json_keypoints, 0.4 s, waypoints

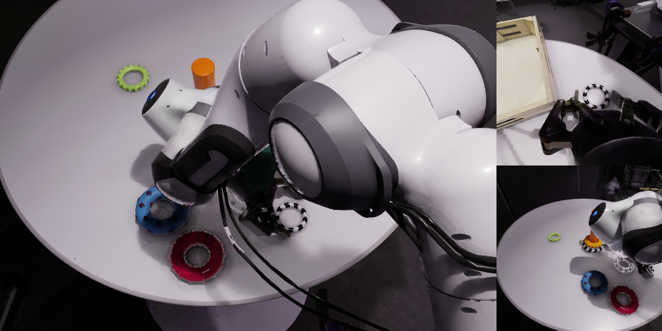R 424 135 8, -30 -63 -71, -90 43 0, 78. Camera -44 265 979, 51 -5 -86, -10 -100 0
{"arm": {"points": [460.5, 211.3, 93.4, 468.5, 114.3, 7.8, 379.9, 156.6, 7.9]}}

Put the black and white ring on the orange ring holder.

{"arm": {"points": [459.1, 209.7, 94.9, 466.8, 113.5, 8.4, 378.3, 156.1, 8.8]}}
